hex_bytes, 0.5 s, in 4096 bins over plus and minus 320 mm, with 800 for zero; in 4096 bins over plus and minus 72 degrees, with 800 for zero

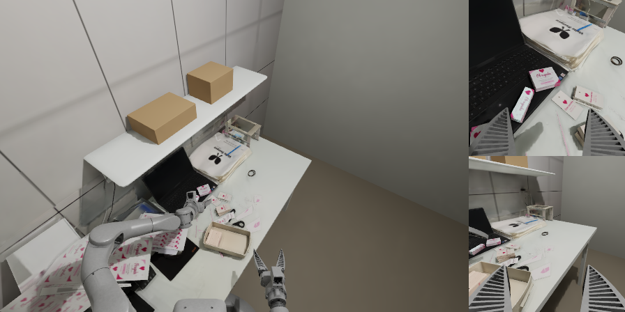R 195 1075 411, -1 33 94, 100 1 0, 119. L -168 1187 754, 11 70 71, 99 -17 2, 119. Camera 1311, 2 72 70, 100 -3 0

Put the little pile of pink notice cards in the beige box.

8008008008008008000256B65827C29717157BC027
